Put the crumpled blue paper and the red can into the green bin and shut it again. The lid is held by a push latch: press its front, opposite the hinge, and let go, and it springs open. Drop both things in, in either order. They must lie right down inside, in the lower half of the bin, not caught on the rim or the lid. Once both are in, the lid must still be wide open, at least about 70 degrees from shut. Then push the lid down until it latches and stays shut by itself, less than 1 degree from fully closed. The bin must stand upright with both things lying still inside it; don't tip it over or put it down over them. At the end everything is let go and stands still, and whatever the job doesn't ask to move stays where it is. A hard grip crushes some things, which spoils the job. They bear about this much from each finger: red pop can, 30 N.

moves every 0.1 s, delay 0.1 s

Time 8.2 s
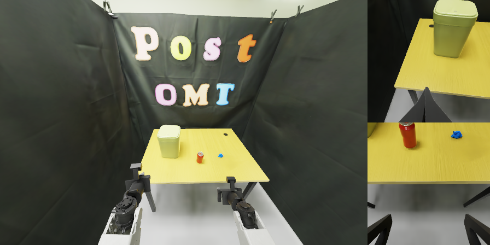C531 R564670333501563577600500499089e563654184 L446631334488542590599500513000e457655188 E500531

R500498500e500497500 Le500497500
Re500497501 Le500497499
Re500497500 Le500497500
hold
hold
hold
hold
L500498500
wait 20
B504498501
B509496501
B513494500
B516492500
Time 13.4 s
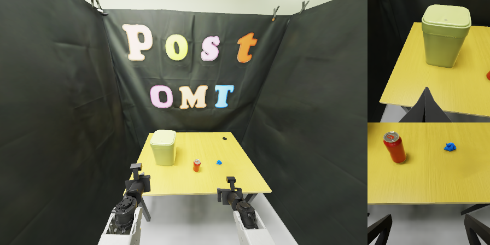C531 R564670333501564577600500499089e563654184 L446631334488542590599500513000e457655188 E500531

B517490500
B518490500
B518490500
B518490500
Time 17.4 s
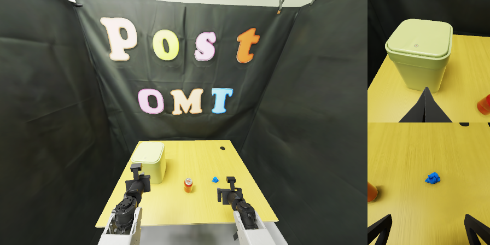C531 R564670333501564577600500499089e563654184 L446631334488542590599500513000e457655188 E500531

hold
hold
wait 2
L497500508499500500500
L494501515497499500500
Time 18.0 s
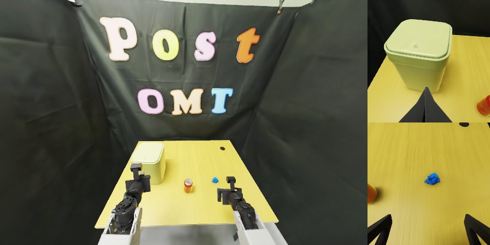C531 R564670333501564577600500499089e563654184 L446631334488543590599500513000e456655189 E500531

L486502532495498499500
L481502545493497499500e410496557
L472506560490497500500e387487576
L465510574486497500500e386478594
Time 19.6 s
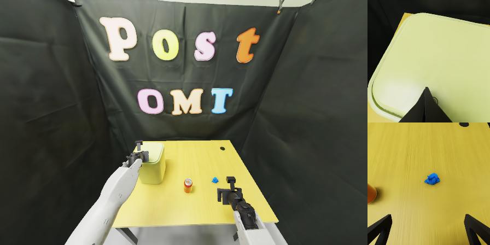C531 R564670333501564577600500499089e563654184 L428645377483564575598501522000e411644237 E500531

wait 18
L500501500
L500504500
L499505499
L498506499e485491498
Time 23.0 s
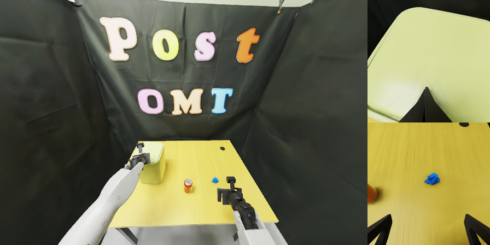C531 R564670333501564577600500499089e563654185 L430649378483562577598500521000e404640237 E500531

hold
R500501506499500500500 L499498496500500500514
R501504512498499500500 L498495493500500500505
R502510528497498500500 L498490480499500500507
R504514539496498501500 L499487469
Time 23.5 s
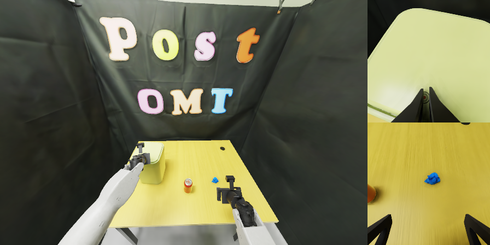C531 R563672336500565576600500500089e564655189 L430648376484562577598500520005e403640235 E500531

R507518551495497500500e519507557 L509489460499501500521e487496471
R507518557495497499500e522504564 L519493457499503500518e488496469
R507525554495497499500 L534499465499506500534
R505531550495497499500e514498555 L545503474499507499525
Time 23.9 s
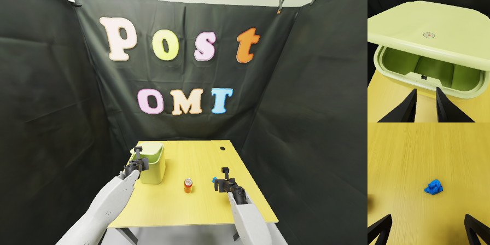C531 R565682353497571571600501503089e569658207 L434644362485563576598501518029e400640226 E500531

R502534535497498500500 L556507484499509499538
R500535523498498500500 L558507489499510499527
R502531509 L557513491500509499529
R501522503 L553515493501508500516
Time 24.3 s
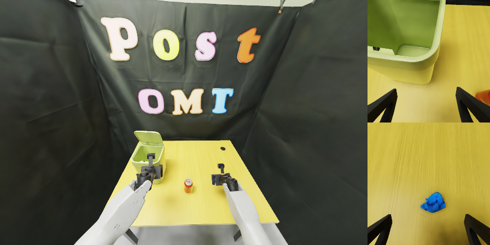C531 R566695366496574567600501506089e572657221 L456650354496565576600501505076e404642224 E500531

R501508501 L549525491500507500510
R499502500 L544532491500506499500
L540538491500505499500
L540539490500505500500
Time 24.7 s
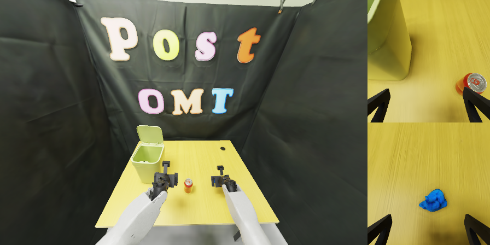C531 R566699366496574567600501506089e572657222 L477661349504565576600501494089e410646223 E500531

L541540489501505500500e523510491
Re507498500 L542539490501506499500e526511490
Re508498500 L540538488499505499500
R502498501 L535535488499504499500
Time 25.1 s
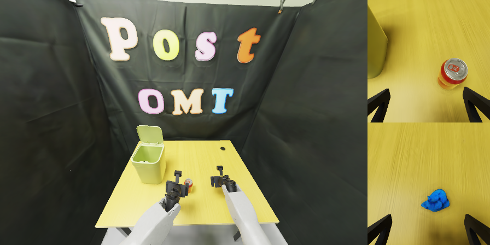C531 R565700366494574567600501507089e573657222 L494678344511565576599501485089e418649221 E500531

R502498501 L524523494
R500498501 L514513498501501500500e514504495
R500498501 L504503502e510502496
L500499502
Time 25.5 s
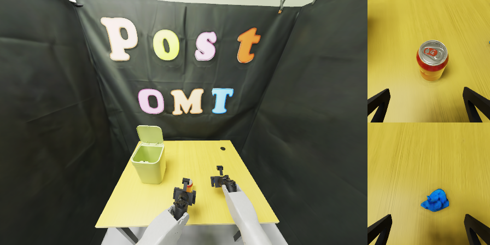C531 R566700366495574567600501507089e574657222 L504687341514565575598501480089e423652220 E500531

hold
hold
L498499500
hold
hold
L499498501
L500498501
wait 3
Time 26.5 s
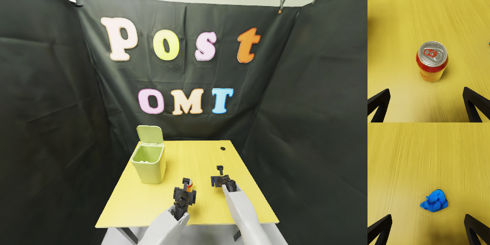C531 R566700367495574567600501507089e574657222 L504687341514565575598501481089e424652220 E500531

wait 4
R502504503 L503503505
R505509507 L506508511
R508520514 L510516522
R510528520501500499500 L515520531
R507531519 L514523532e525503523
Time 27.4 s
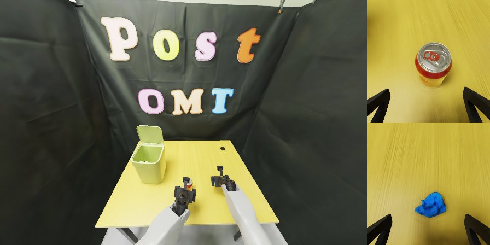C531 R568706370496574567600500506089e575657226 L505693346514565575598500482089e427653223 E500531

R504530515 L510523531e524502522
R500524510500499500494 L508520525
R499520507500499500494 L505517522
R499512504500499500494 L503508518
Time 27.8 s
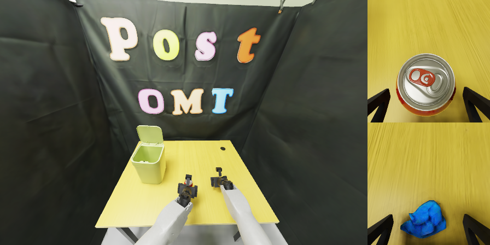C531 R570718376496574567600500506085e575656232 L509704357514565575598500482089e435654231 E500531

R499506503 L503503512
R499501502 L503500505
R498498502 L504499501
R498498500 L503498500
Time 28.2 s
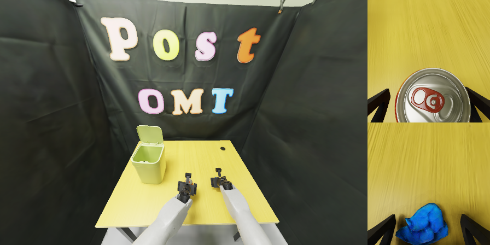C531 R570721377496574567600500507080e575655234 L509706361513565575598500482089e437654234 E500531

R498498500 L502498500
L502497500
L502497500
L502497500
L502498500
L501498500
L500498500
hold
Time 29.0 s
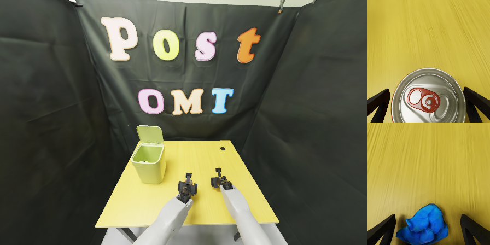C531 R570720377495574567600500507080e575655234 L509706361514565575598501482089e437654234 E500531

hold
R500499500500500500495 L500499500500500500495
R500499500500500500495 L500499500500500500495
R500499500500500500492 L500498500500500500492
R500499500500500500492 L500498500500500500492
R500498500500500500492 L500499501500500500492
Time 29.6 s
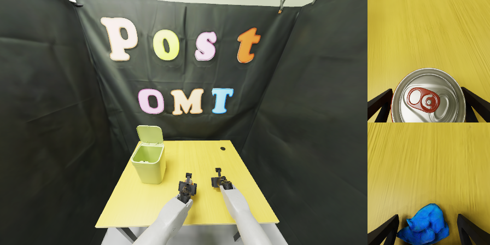C531 R570720377495574567600500507070e575655234 L509706361514565575598500482080e437654234 E500531

R500498500500500500492 L500499500500500500492
R500499500500500500492 L500498500500500500492
R500499500500500500492 L500498500500500500492
R500498500500500500492 L500499500500500500492
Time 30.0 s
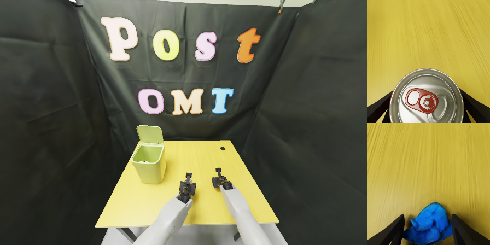C531 R570720377495574567600500507056e575655234 L509706361514565575598500481067e437654235 E500531

R500498500500501500492 L500499500500500500492
R500499500500500500492 L500499500500500500493
R501499500500500500492 L500499500500500500494
R501498500500501500492 L500498500500500500506
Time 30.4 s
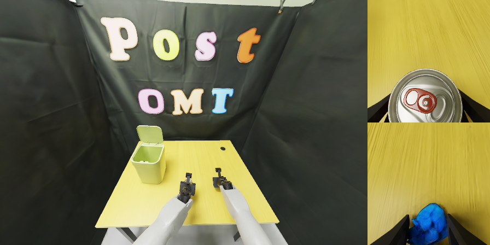C531 R570720377495574567600500507044e575655234 L509706361514565575598500481064e437654235 E500531

R500499500500500500492
R500499500500500500492
R501498500500500500492
R500499499500500500492
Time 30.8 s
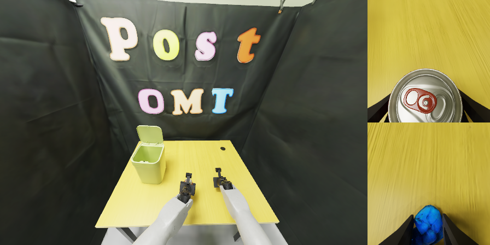C531 R570720377495574568600500507034e575655234 L509706361514565575598500481064e437654235 E500531

R500498500500500500492
R500498500500500500492
R500499500500500500492
R500499500500500500492
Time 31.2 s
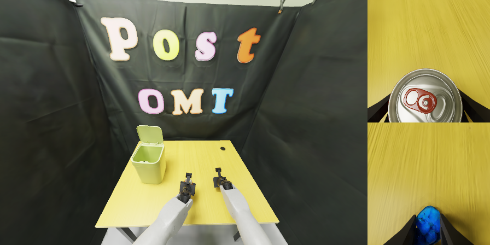C531 R570720377495573568600500507028e575655234 L509706361514565575598500481064e437654235 E500531

R500499500500500500492
R500499500500500500495
R500499500499500500495
R500492500499500500506 L500493500
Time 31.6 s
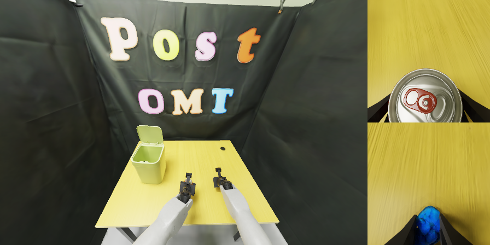C531 R570720377495573568600500507027e575655234 L509706361514565575598500481064e437654235 E500531

R501486500 L500486500
R497473500 L498471501
R494462502501499501500 L496460502500499500500
R485459503502498501500 L486449506500497499500
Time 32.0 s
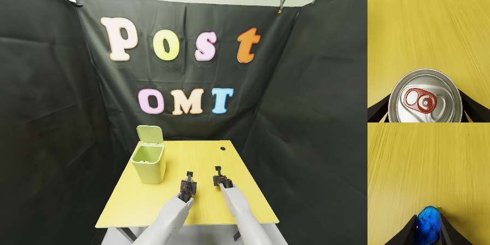C531 R568714377495574567600500508027e575655234 L511699361514565575598501481064e437654235 E500531

R478459503503497500500 L480444508501495499500
R469462503503496500500 L474441510501494500500
R463466503502495501500 L473442509500494500500
R460467504502494501500 L473442509501494499500e507500502
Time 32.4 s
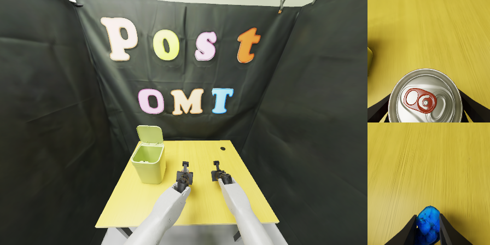C531 R561699378492572569599500512027e574655233 L502677365508564576599501488064e436653236 E500531

R461465505502494501500 L473440511501493499500e511500504
R463461508503495501500 L475441510501493499500
R463461508504495501500 L478441510501494499500
R461462507503495501500e496496511 L476438512501494499500
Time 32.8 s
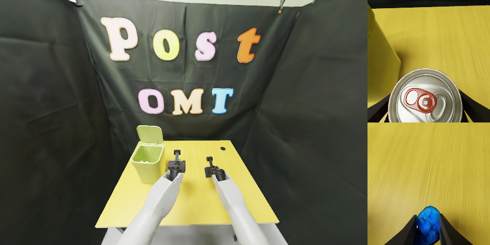C531 R546687380486571569598500519027e571655235 L488655370499564577600502499064e438653239 E500531

R462464505503495501500e496496513 L473437513502494498500
R464462507503494501500 L469443515502495499500
R467462507503495501500 L460450517502495501500
R465460507502495500500 L447465518500494501500
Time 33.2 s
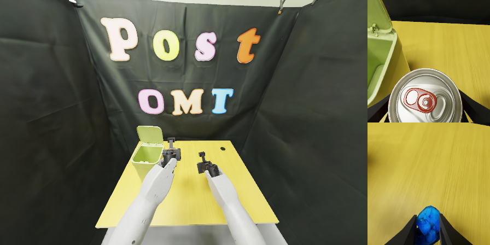C531 R531677381480568571596500527027e568655239 L478634375496562578600499506064e436650247 E500531

R461459505502494501500 L445478518499495501500
R460460506503494501500 L438488521499496502500
R463461506503495501500 L434494522500497501500
R463462506503495501500 L432497521500497501500
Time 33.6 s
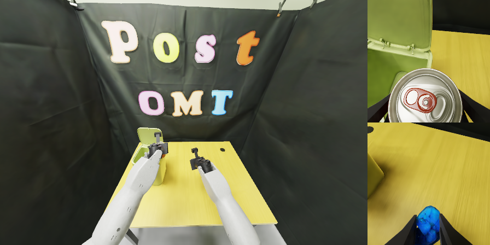C531 R517667383475566571594500534027e565653245 L457631383491562578599500512064e424645251 E500531

R463461506503495502500 L431498520500496501500
R466460508503494501500 L441503518500497501500e453472503
R476461511503496500500e520481537 L449508516500497501500e454471501
R476463511504496499500 L462520512e463477496
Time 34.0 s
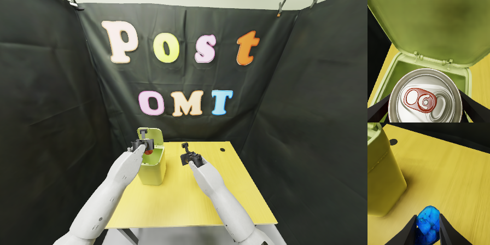C531 R499654384467564570591502541027e568649255 L433632391488562577599500516064e409637253 E500531

R474465509504496500500 L473531507
R478475505502497501500 L488536502
R482483502e505488518 L500542499
R493491501e511490514 L500533498e493496494
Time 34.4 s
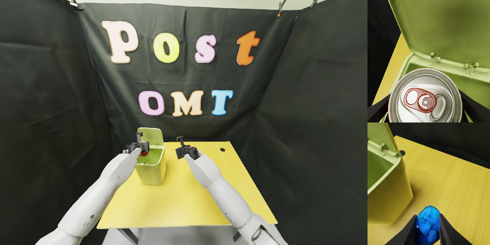C531 R490643387464561570589501545027e571644265 L424642394486561578599500517064e400632251 E500531

R499495502 L498520499e491494497
R507495505 L496506500
R504497502 L494495502
R501498500 L496494502
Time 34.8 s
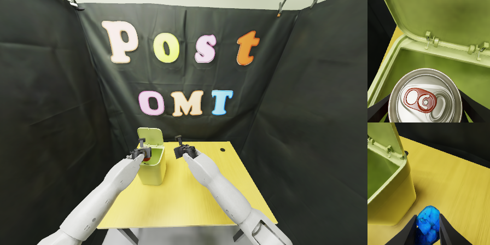C531 R488642387463561570589501546027e573642268 L426652393487563577599501516064e399632250 E500531

L498497501
L499498501
L499498501
L499498500
L500498500
L500498500
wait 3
L500499500500500500522
L500499500500500500522
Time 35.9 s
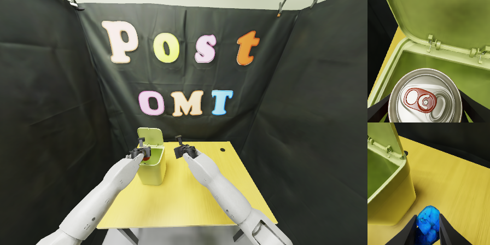C531 R489642387463561570589501546027e573642268 L425651393486562577599501517067e399632250 E500531

L500499500500500500514
hold
hold
hold
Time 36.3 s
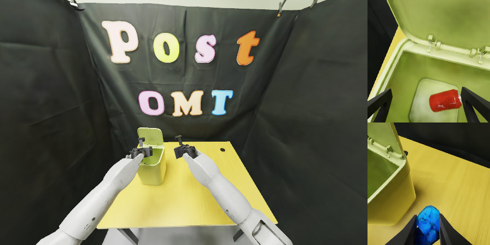C531 R489642387463561570589501546027e573642268 L425651393486562577599501517085e399632250 E500531

hold
L500490500500501500500
L502482499500503500500
R494499501500499500500e510491510 L503462500499507500500
